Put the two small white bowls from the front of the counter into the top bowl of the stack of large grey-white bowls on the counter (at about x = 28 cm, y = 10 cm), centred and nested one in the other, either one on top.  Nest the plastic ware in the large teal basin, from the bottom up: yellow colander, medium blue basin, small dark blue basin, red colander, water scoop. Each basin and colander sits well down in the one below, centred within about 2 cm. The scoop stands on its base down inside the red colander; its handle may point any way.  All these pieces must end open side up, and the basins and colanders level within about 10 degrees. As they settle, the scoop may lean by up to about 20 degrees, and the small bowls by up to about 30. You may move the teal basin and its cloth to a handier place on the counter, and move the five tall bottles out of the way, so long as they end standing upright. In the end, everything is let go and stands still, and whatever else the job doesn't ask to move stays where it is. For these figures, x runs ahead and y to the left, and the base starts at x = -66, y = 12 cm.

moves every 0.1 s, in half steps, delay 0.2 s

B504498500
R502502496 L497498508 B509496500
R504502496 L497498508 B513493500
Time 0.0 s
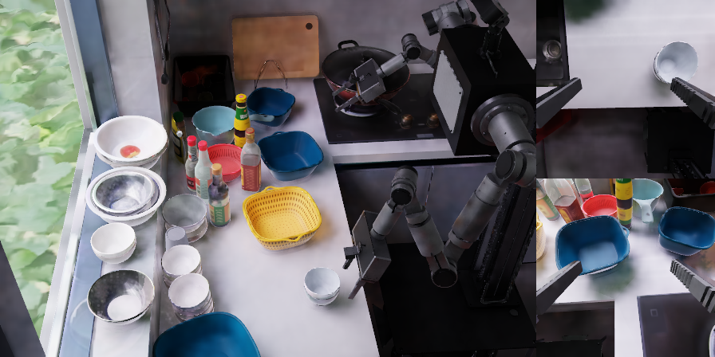C541 R561841730422562497497502600093e685823743 L555838526468595497494502600093e614824523 E500550

R504502498 L498500504 B516491500
R502504498 L498500504 B516491500
R502504496 L498498504 B516491500
B516491500
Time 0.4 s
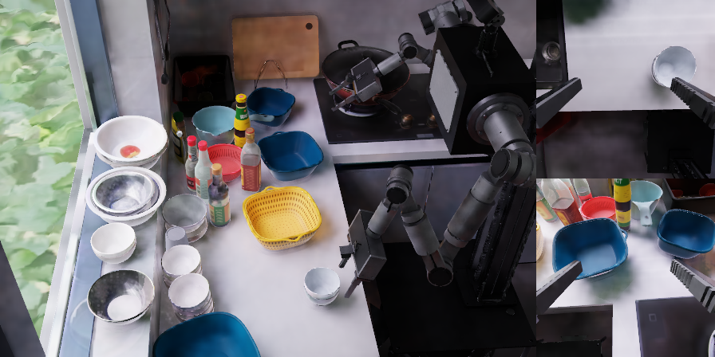C541 R556841732421562497497502600093e682823745 L551838528468595497494502600093e610824524 E500550

B516491500
B516491500
B516491500
B516491500
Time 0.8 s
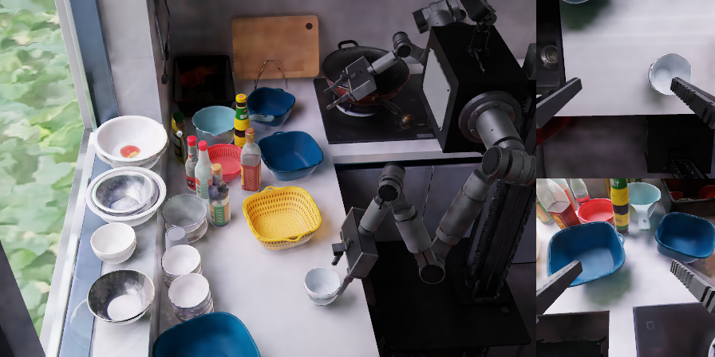C541 R552841734421562497497502600093e677823747 L546838530468595497494502600093e606824526 E500550

B516491500
B517491500
B517491500
B517491500
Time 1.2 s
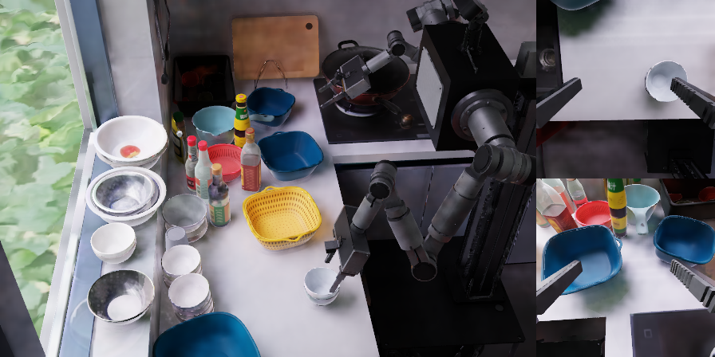C541 R548841736421562497497502600093e673823749 L543838532468595497494502600093e602824528 E500550

B516491500
B516491500
B516491500
B516491500
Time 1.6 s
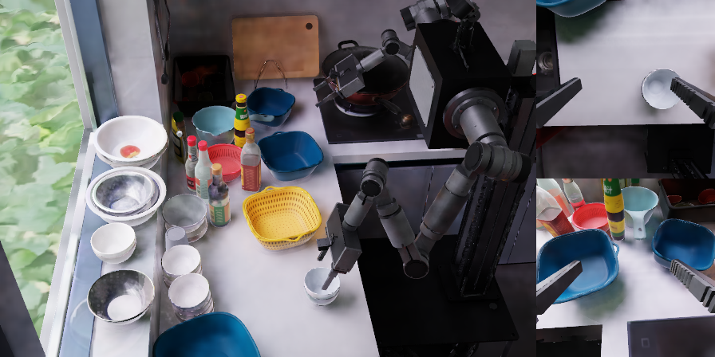C541 R542841738421562497497502600093e668823751 L537838534468595497494502600093e596824530 E500550

B516491500
B516491500
B516491500
B516490500
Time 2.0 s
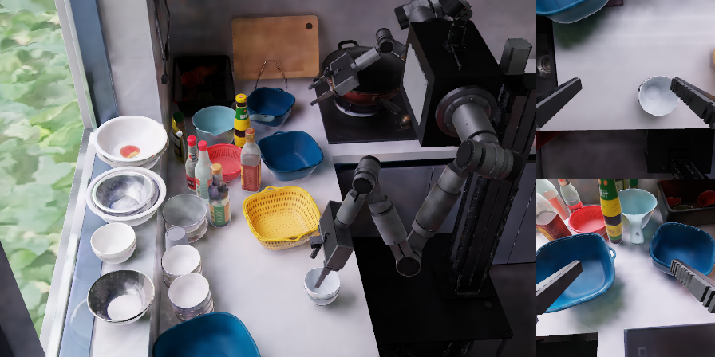C541 R538841740421562497497502600093e663823753 L533838536468595497494502600093e592824533 E500550

B516490500
B516490500
B517491500
B517491500
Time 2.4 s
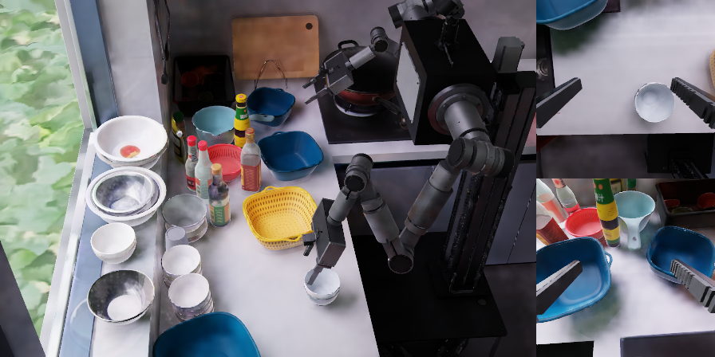C541 R534841742421562497497502600093e659823755 L529838538468595497494502600093e588824534 E500550

B517491500
B516491500
B516491500
B512493500
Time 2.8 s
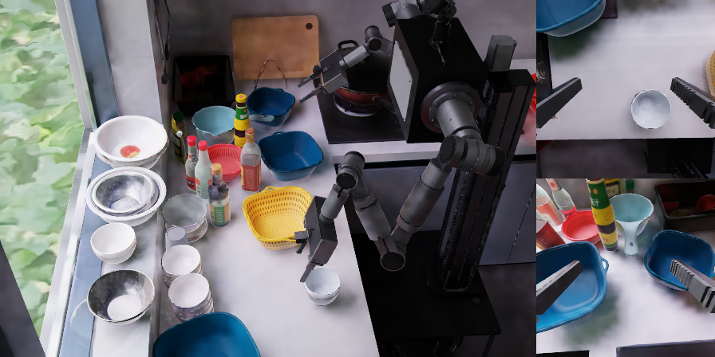C541 R529841744421562497497502600093e655823757 L524838540468595497494502600093e583824536 E500550

B507496500
hold
hold
hold
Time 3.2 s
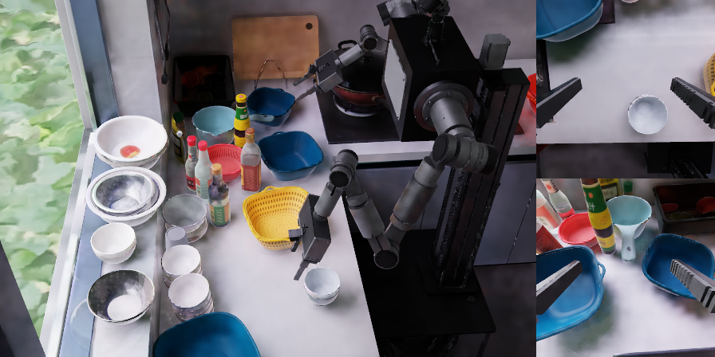C541 R526841745421562497497502600093e652823758 L521838541468595497494502600093e581824538 E500550

L502510504502504498500e508504501
L507534513510512497500e528516502
L515562519520520497500e556528502
L520580523528524498500e576536503
L525584522532524502500e586534506
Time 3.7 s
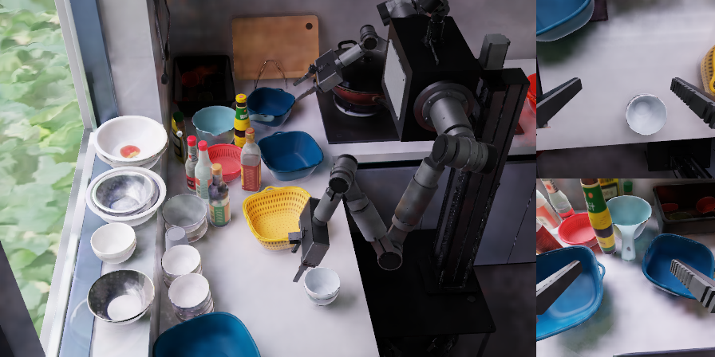C541 R526841745421562497497502600093e652823758 L522845544469595507503494600093e587827538 E500550

L527574514532518508500e592530508
L528560506527512512500e586522508
L522542497519506511500e570514507
L514524495512502507500e542506503
